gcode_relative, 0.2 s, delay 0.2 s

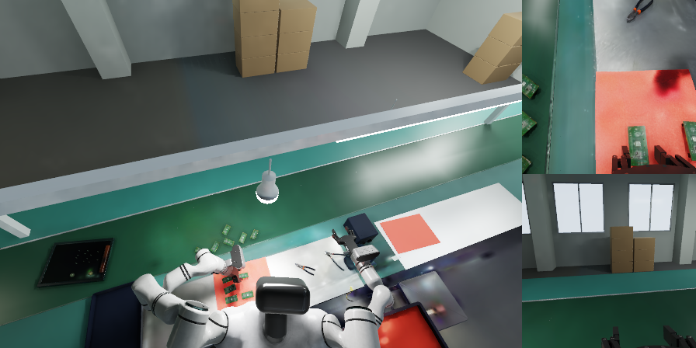R 419 -334 226, 93 24 -28, 25 -97 0, 64. L 255 139 53, 10 -36 -93, -96 -27 0, 40. Camera -78 63 1262, 62 -1 -78, 3 -100 3

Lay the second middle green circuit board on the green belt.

T2 G91 G1 X1.2 Y-3.4 Z-8.2 A0.0 B0.0 C0.0 S39.7
